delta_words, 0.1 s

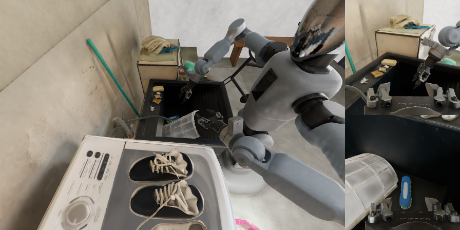R 67 804 779, -45 86 -24, -37 7 93, 61. L 148 546 446, -35 36 86, 93 1 38, 66. Camera 1015, 0 79 62, 100 0 0

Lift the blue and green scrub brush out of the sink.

R left 8 down 58 near 3 tipaway 2 tipright 6 close 1 L left 9 down 27 away 54 cw 5 tipright 1 close 1
